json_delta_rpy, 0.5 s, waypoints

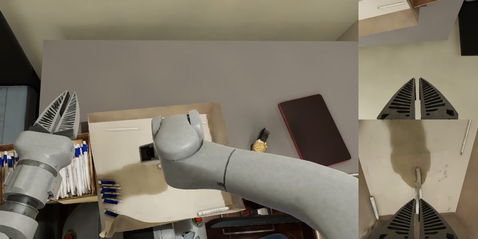R 550 -149 74, 7 -25 -97, 100 2 6, 8. L 672 130 259, 92 -29 -26, 28 96 -7, 10. Camera 372 27 881, 34 -19 -92, -14 -98 15

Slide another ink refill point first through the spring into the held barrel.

{"right": {"position": {"x": -15.5, "y": 18.5, "z": -42.0}, "rotation": {"roll": -7.8, "pitch": -0.9, "yaw": 3.6}, "grip": 0.04}, "left": {"position": {"x": 7.1, "y": 14.1, "z": -10.0}, "rotation": {"roll": 3.2, "pitch": 6.7, "yaw": 3.5}, "grip": 0.10}}
